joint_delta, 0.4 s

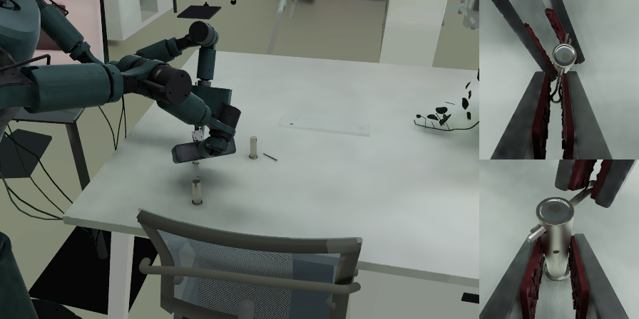R joints 13 118 79 30 -98 -49 59, 440 121 38, 1 82 -57, 100 -1 1, 13. L joints -155 -111 106 -73 -22 115 88, 456 145 73, -24 -37 -90, -84 54 0, 5. Camera 181 -1015 754, 27 80 -54, 95 -32 0

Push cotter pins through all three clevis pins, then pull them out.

R500500500500500500500487 L502499501498501501499498
